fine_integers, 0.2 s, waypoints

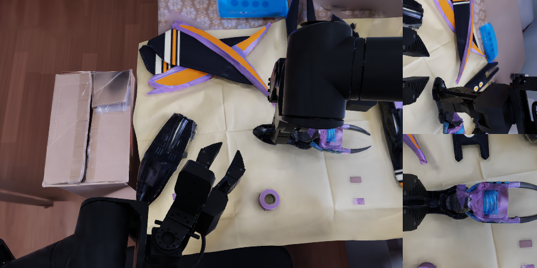R 382 -165 55, -1 -2 -100, -100 9 0, 11. L 315 -46 124, 73 -37 -58, -45 -89 0, 32. Camera 152 4 794, 29 0 -96, -1 -100 0
38165,-16465,5518,21053,-23088,138,1119,31512,-4576,12412,25417,-6077,13156,3152

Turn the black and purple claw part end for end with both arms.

38133,-16459,4199,21227,-22897,275,0,31507,-4578,12410,25422,-6091,13164,3248
